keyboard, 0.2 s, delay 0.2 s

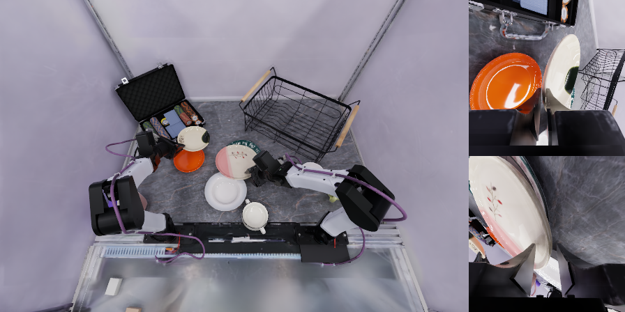R 46 805 355, -28 85 45, 40 53 -75, 34. L -266 752 482, 25 60 76, 50 -75 43, 6. Camera 851, -2 87 49, 100 3 0

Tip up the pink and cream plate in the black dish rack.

L> a14 f7 s14 e1 x6
